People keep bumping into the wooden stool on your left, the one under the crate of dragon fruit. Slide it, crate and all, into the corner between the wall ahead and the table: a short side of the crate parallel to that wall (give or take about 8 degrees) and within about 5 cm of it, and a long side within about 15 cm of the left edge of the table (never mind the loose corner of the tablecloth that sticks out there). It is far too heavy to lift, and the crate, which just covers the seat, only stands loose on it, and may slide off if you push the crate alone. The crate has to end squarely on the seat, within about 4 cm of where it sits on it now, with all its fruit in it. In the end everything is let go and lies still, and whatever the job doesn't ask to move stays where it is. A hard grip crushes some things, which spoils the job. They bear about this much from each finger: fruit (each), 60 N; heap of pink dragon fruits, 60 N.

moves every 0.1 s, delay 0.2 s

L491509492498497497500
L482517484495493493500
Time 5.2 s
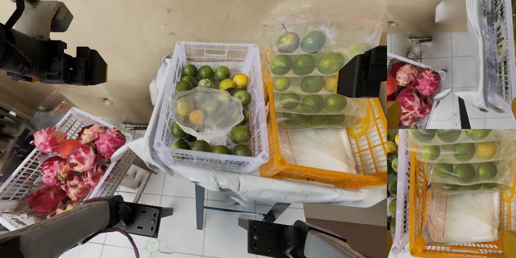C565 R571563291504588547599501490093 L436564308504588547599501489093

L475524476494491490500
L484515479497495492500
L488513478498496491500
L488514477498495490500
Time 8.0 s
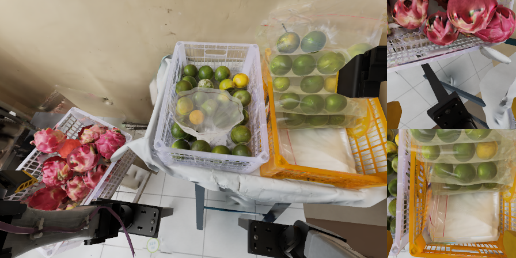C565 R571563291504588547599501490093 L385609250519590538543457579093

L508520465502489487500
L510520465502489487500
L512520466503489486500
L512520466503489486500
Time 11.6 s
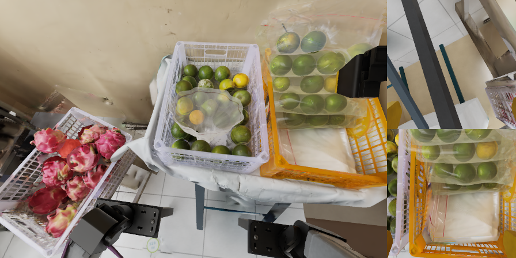C565 R571563291504588547599501490093 L402698194516562577415469543093

L476517537511482482500
L474516538511482482500
L472513540512482482500
L472510542512482482500
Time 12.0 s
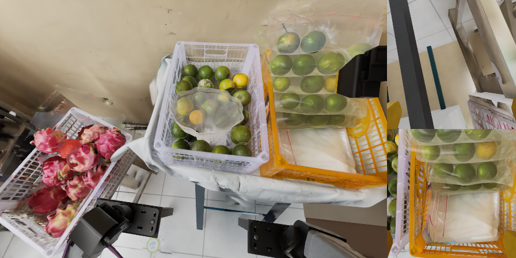C565 R571563291504588547599501490093 L395708199512560579407479530093

L472507542513482482500
L480501536512485484500
L483498533512486485500
L486494531512487485500
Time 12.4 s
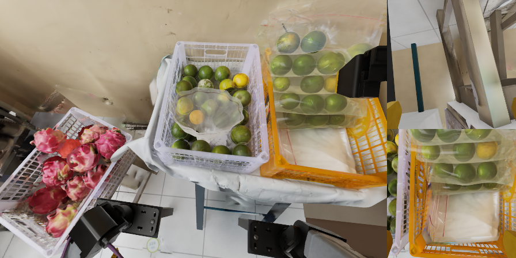C565 R571563291504588547599501490093 L385716208508557582402488517093

L487494530512489486500
L490493529512491487500
L494492528512492488500
L497490526512492488500
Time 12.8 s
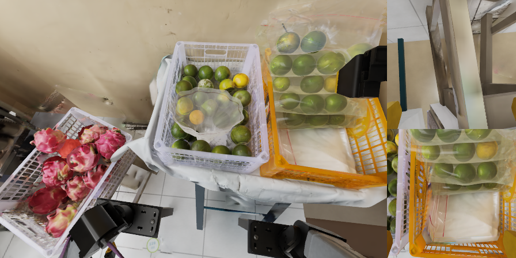C565 R571563291504588547599501490093 L379719212504555584401494508093

L499490524511493488500
L500491522511494489500
L500491522510495489500
L500492522510495489500
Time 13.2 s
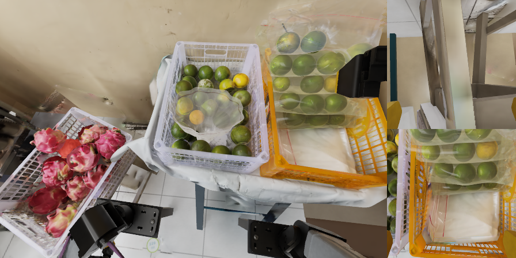C565 R571563291504588547599501490093 L376719215502553585400497503093

L503490522511495489500
L505490519510496491500
L507490518510496491500
L508489517510497491500
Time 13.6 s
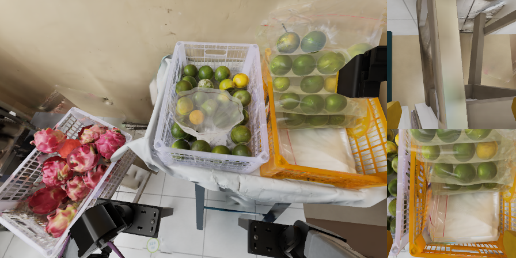C565 R571563291504588547599501490093 L374720217501552585400499501093

L508489516510497491500
L509489516509498492500
L509489515509498492500
L508487513508499492500
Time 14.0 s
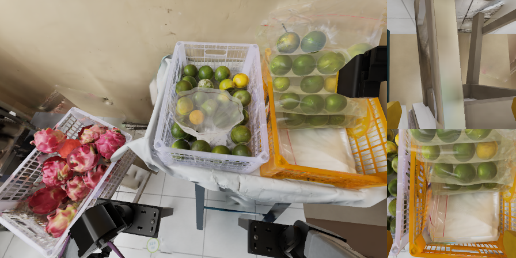C565 R571563291504588547599501490093 L373720218499551586400500499093

L508488511507499493500
L508490509506500494500
L507492506505500495500
L506494504503500496500
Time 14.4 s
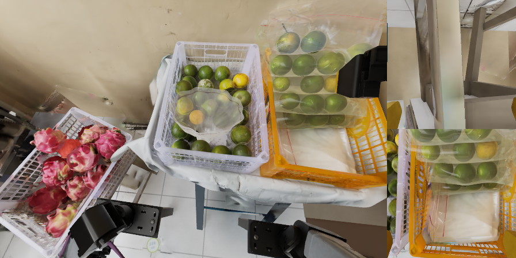C565 R571563291504588547599501490093 L374719220500548588400503498093

L503497502
hold
L499500498
L499500498
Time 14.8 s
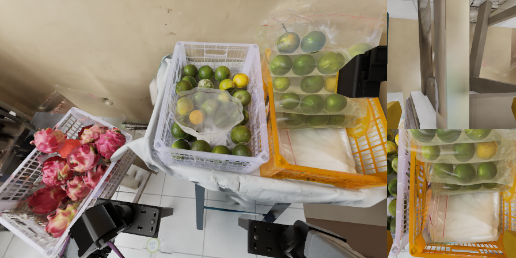C565 R571563291504588547599501490093 L376718222502544590400508498093

L499500498
L498503510499502501500
L497507523498504502500
L495509530498505503500
L488511524495504506500
L481511511493502509500
